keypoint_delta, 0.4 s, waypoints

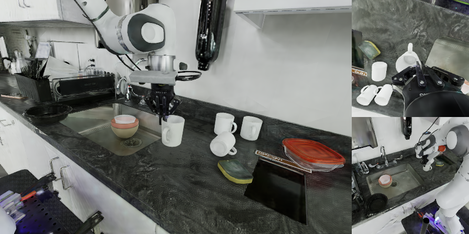R -26 233 559, 7 100 -3, -94 8 32, 7. Camera 493, 3 36 93, 100 -8 0

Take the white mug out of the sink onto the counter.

R502528500492501502505500498
